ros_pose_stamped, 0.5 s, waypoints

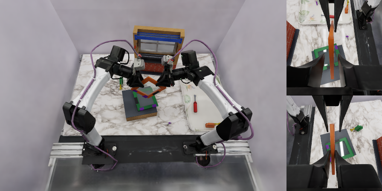R 285 -41 291, 3 94 -34, 100 -5 -5, 10. L 291 40 286, -6 -89 -45, -100 4 6, 34. Camera -167 47 949, 50 -1 -87, -2 -100 0
right_pose: {position: {x: 0.2850, y: -0.0409, z: 0.2909}, orientation: {x: -0.602, y: -0.553, z: -0.402, w: 0.413}}
right_gripper: {position: 0.0098}
left_pose: {position: {x: 0.2908, y: 0.0397, z: 0.2861}, orientation: {x: 0.601, y: -0.602, z: 0.345, w: 0.397}}
left_gripper: {position: 0.0338}

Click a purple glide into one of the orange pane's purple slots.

right_pose: {position: {x: 0.2847, y: -0.0410, z: 0.2897}, orientation: {x: -0.603, y: -0.552, z: -0.401, w: 0.413}}
right_gripper: {position: 0.0000}
left_pose: {position: {x: 0.2892, y: 0.0407, z: 0.2862}, orientation: {x: 0.602, y: -0.601, z: 0.348, w: 0.394}}
left_gripper: {position: 0.0341}
